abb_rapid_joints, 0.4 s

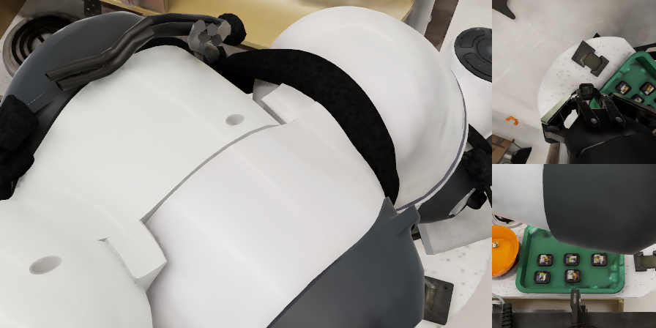R joints -26 59 4 -92 -6 150 -60, 606 -249 61, -1 1 -100, -65 76 2, 35. Camera 153 -209 954, 44 18 -88, 38 -93 0
MoveAbsJ [-26.2,58.7,3.7,-91.9,-6.4,149.8,-59.5], vmax, fine, tool0;
g_MoveTo 35.2;

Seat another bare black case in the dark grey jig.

MoveAbsJ [-18.5,55.9,-5.2,-97.8,9.4,153.2,-19.0], vmax, fine, tool0;
g_MoveTo 25.6;
